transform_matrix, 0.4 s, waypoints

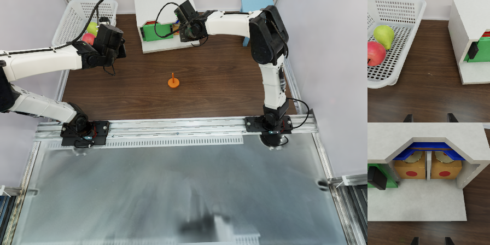R 438 -65 111, 69 10 -71, 15 -99 1, 22. L 317 255 171, 85 12 -51, 13 -99 -2, 30. Camera -291 -23 746, 39 -1 -92, -3 -100 0
right matrix: 0.704 0.150 0.694 0.438 0.117 -0.989 0.095 -0.065 0.700 0.014 -0.714 0.111; gripper: 0.022
left matrix: 0.508 0.132 0.851 0.317 0.053 -0.991 0.122 0.255 0.860 -0.017 -0.510 0.171; gripper: 0.030

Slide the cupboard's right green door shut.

right matrix: 0.558 0.146 0.817 0.446 0.095 -0.989 0.112 -0.011 0.824 0.015 -0.566 0.106; gripper: 0.030
left matrix: 0.508 0.132 0.851 0.317 0.053 -0.991 0.123 0.255 0.860 -0.017 -0.510 0.171
